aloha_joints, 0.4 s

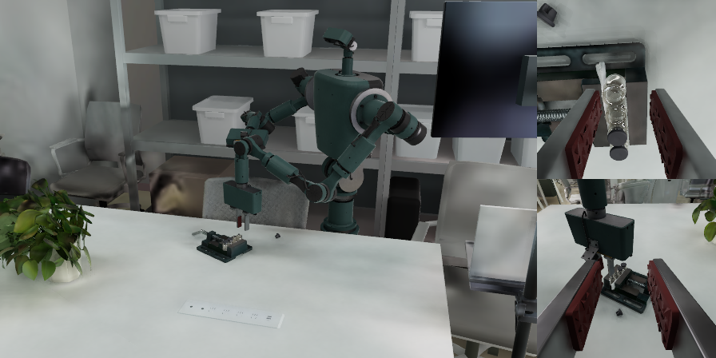R joints 144 -58 11 122 13 -36 -131, 397 -62 283, 49 82 -30, 86 -52 0, 25. L joints -125 -103 139 -81 -20 113 99, 461 158 97, 0 1 -100, -44 90 1, 28. Camera 939 1742 870, -32 -88 -34, -94 34 0
[-2.185, -1.792, 2.418, -1.407, -0.341, 1.965, 1.725, 0.32, 2.508, -1.015, 0.190, 2.134, 0.225, -0.631, -2.294, 0.29]

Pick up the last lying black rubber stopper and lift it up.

[-1.961, -1.793, 2.626, -1.716, -0.268, 2.093, 1.593, 0.31, 2.508, -1.015, 0.190, 2.134, 0.225, -0.631, -2.294, 0.30]
